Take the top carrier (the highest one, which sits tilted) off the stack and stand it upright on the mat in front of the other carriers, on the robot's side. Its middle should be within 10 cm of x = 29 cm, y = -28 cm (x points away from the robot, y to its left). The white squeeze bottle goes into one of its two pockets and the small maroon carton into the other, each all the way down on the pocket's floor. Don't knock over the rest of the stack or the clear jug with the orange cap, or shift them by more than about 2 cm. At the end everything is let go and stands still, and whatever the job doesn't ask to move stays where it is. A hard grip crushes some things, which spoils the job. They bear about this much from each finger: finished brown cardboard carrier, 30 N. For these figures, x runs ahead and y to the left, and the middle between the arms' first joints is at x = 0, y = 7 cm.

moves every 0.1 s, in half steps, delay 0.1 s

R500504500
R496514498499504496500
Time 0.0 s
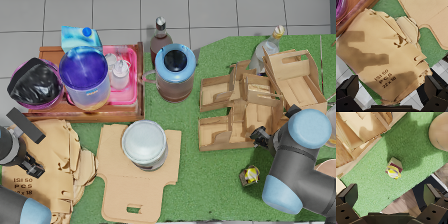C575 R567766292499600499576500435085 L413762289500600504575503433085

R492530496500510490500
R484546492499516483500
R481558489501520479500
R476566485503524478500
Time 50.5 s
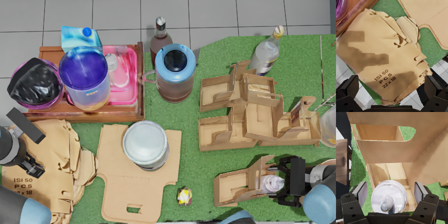C575 R576800279445583506510500599062 L413762289500600504575503433085

R562404493
R536394490500500490500
R500394487500498480500
R448408484498498468500
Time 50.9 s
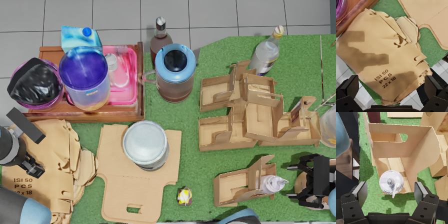C575 R582783277449586506510499599062 L413762289500600504575503433085

R422420484499496463500
R404430483498496458500
R405428485500496460500
R405428485500496460500
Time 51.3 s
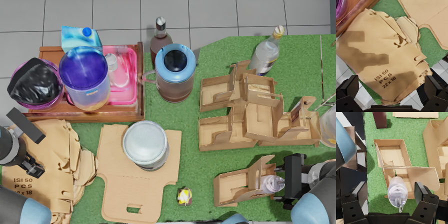C575 R567769274471596503507499600062 L413762289500600504575503433085

R403428486500496460500
R413436486499496463500
R425444487500496470500
R460466493499498483500
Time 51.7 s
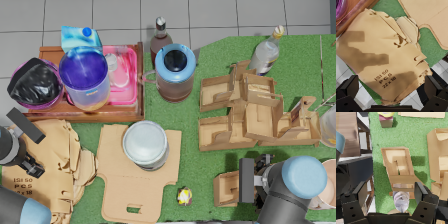C575 R551758271493600502505498600062 L413762289500600504575503433085

R483484498500500493500
R501496502
R500496503
R500496503
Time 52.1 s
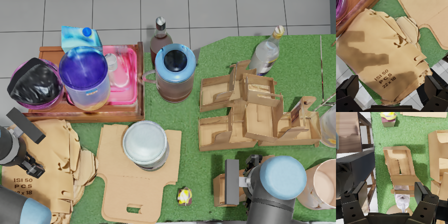C575 R549756270497600502504498600062 L413762289500600504575503433085

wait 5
R498504501
R492512506496500498500
R481524512491500494500
R469538516486500488500
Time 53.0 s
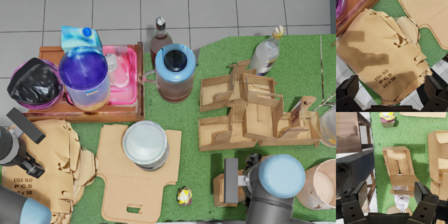C575 R548758272498600500504500600062 L413762289500600504575503433085

R457550520484498482500
R443562521483498478500
R429574519485498474500
R416582512488498469500
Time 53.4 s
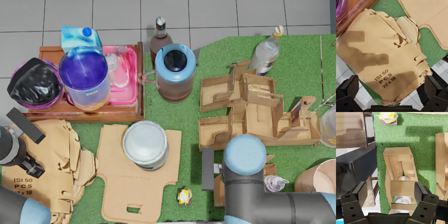C575 R538767276510599490504510599062 L413762289500600504575503433085

R407590503496494465500
R401592493500492464500
R400592481506492465500
R404586473510492467500
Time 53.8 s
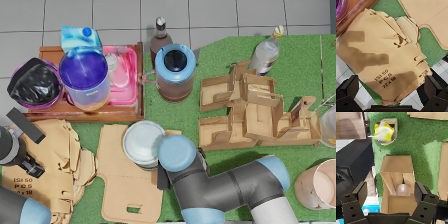C575 R520783275532594490503510600062 L413762289500600504575503433085

R413580466513492470500
R429568466513492477500
R448554469512494483500
R469534479507496490500
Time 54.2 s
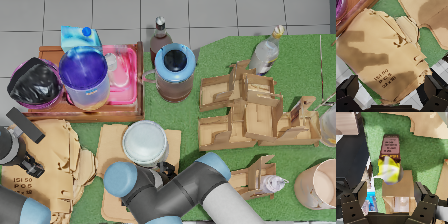C575 R506796270546589500499501600062 L413762289500600504575503433085

R489516489504498495500
R499506496
hold
hold
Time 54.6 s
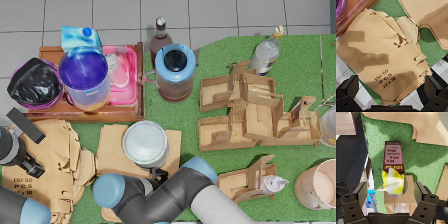C575 R504798268548588501498500600062 L413762289500600504575503433085

hold
R511522501
R533568507500502500500
R556608507500504500500
R556600505
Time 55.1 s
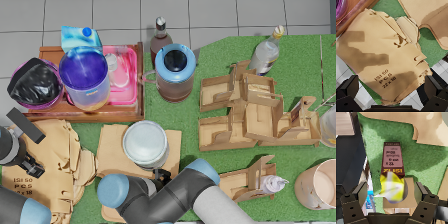C575 R509808269548588501499500600062 L413762289500600504575503433085

R533554500
R510516500
hold
hold
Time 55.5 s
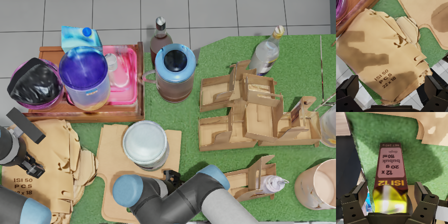C575 R513814269548588501500500600062 L413762289500600504575503433085

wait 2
R500502500500502500460
R503504500500502500460
R503502500500502500460
R500498500500500500460
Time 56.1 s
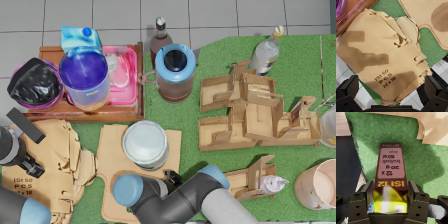C575 R513815269548588500500500600038 L413762289500600504575503433085

R499492498500500500462
R498492501500500500462
R507464502500500500463
R512438506
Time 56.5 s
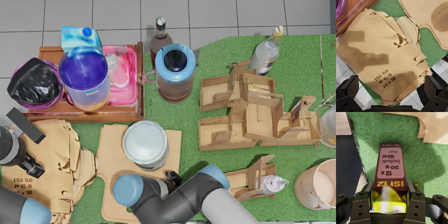C575 R513813269549587499500500600038 L413762289500600504575503433085

R523406510498498501490
R529392511
R545386516
R555390519498500501490
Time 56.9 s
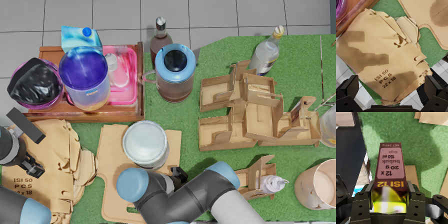C575 R519796270549587499500502600038 L413762289500600504575503433085

R571404524497498500490
R579412525
R591422526498498501490
R593424530498498501490
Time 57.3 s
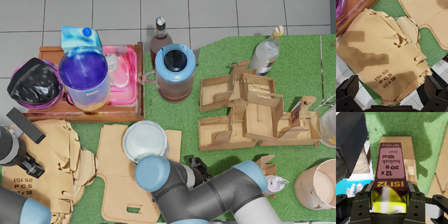C575 R533781274549587497499504600038 L413762289500600504575503433085

R583434527497498500490
R573442523
R540464512
R518482507
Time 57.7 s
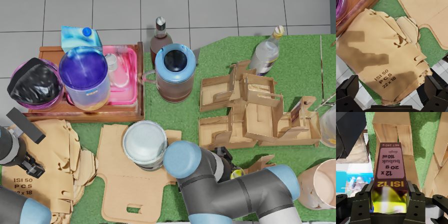C575 R546771278549587496498506600038 L413762289500600504575503433085

R498494501
R500494500
R500494500
R498494501
R498496501
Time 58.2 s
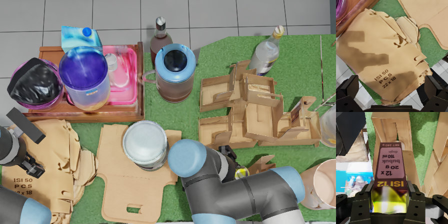C575 R546771279549587496498506600037 L413762289500600504575503433085

hold
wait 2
R502518503498498501490
R503566508
R507622510
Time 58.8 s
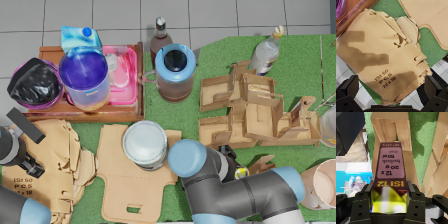C575 R547774279549587497497506600037 L413762289500600504575503433085

R511656501500498500490
R514648489
R512606483
R507552490
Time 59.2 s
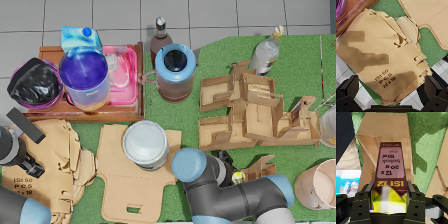C575 R548799279549587497496505600038 L413762289500600504575503433085

R504518495
R502506499
R502504499
hold
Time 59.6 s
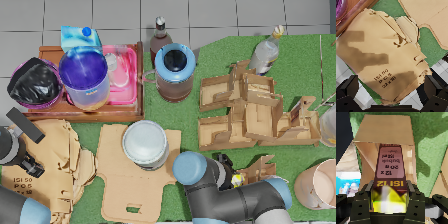C575 R549800278549587497496505600037 L413762289500600504575503433085

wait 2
R500514497
R500526497
R500534497
R500534497
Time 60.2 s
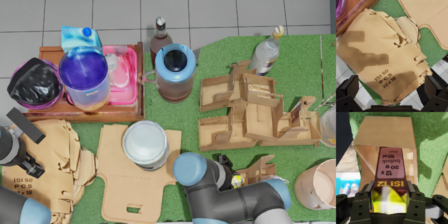C575 R549804278549587497496506600037 L413762289500600504575503433085

R500534497
R500534497
R499526498
R500520497
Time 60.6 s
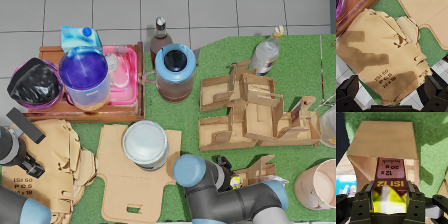C575 R549809278549587497496506600037 L413762289500600504575503433085

R499510498500498500514
R500506497500498500512
R500500500500498500512
R502500499500500500508
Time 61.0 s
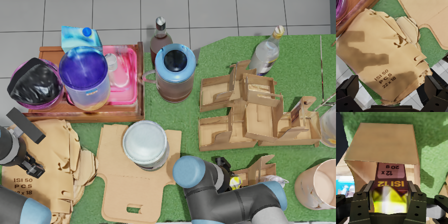C575 R549811278549587497495506600050 L413762289500600504575503433085

hold
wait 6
R487478500
R474456502
R457426503
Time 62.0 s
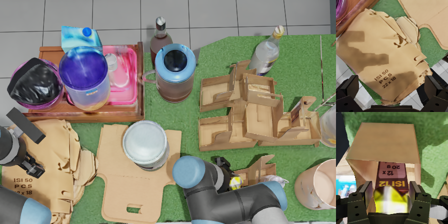C575 R547807278549587497495506600049 L413762289500600504575503433085

R451414505
R445404504
R444404505
R451414505
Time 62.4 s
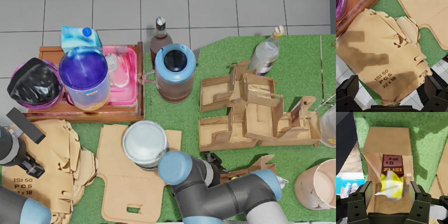C575 R538792278549587497495506600049 L413762289500600504575503433085

R458426504
R477460503
R488484501
hold
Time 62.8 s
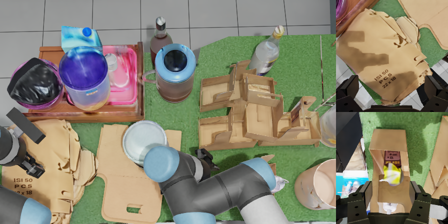C575 R533782278549587498495505600049 L413762289500600504575503433085

hold
hold
hold
hold
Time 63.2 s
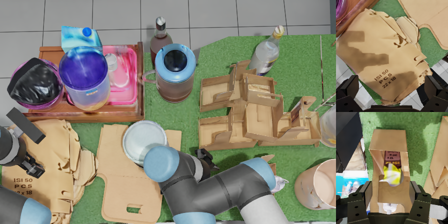C575 R533782278549587498495505600049 L413762289500600504575503433085

hold
hold
hold
hold
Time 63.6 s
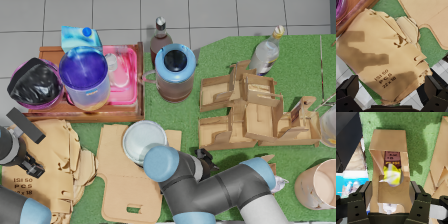C575 R533782278549587498495505600049 L413762289500600504575503433085

hold
hold
hold
hold
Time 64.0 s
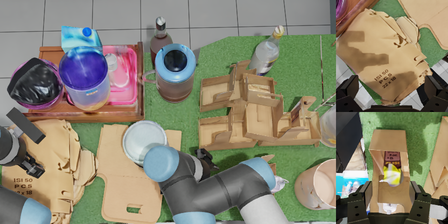C575 R533782278549587498495505600049 L413762289500600504575503433085

done
